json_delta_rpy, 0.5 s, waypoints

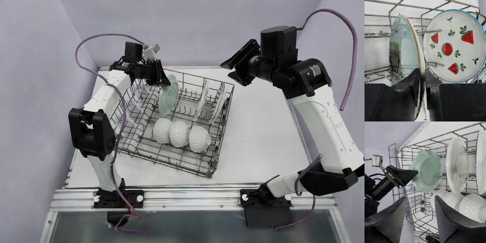R 347 -113 411, 80 29 -53, -24 -65 -72, 44. L 452 105 228, 46 -67 -58, -32 -74 60, 6. Camera -111 43 856, 50 0 -87, -1 -100 0

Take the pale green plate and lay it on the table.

{"right": {"position": {"x": 0.2, "y": 0.0, "z": -0.1}, "rotation": {"roll": 0.0, "pitch": -0.1, "yaw": 0.0}}, "left": {"position": {"x": -8.2, "y": -1.7, "z": 126.5}, "rotation": {"roll": 1.5, "pitch": -15.2, "yaw": -9.9}, "grip": 0.00}}
